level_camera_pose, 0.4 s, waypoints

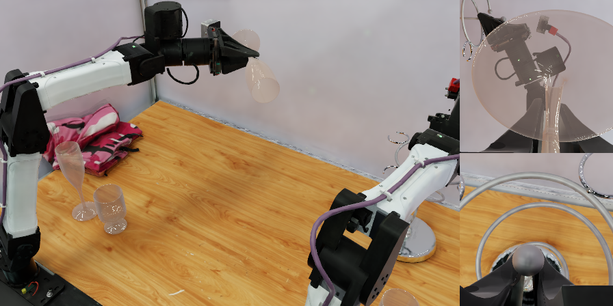R 433 557 704, 36 42 83, 92 -1 -40, 6. L 47 399 832, 99 2 13, 2 -100 1, 10. Camera 820, 0 62 78, 100 0 0
R608639426536542583592499460006 L512600458599502513502400501010

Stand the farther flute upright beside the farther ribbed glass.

R606640427533544584593501463000 L512600458599502513502400501000
